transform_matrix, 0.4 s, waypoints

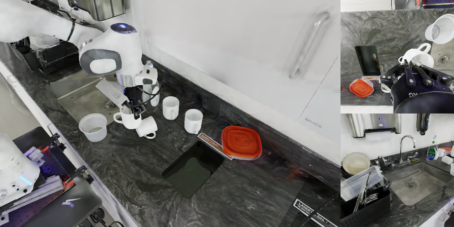R 435 -247 320, -1 0 -100, 5 100 0, 6. Camera 102 -749 924, 51 49 -71, 70 -72 1
matrix: -0.999 0.047 -0.006 0.435 0.047 0.999 -0.003 -0.247 0.006 -0.004 -1.000 0.320; gripper: 0.006

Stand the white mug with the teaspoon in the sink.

matrix: -0.997 0.079 -0.002 0.452 0.079 0.997 0.003 -0.081 0.002 0.003 -1.000 0.285; gripper: 0.000
